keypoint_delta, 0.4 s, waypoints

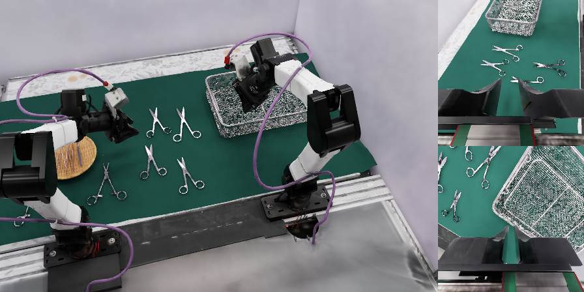R 83 874 845, -46 82 34, 61 1 79, 14. L -259 883 775, 78 38 50, 52 6 -85, 43. Camera 1008, 0 78 62, 100 0 0

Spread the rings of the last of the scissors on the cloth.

R497494500485489504490489512 L463472458485494543456498532
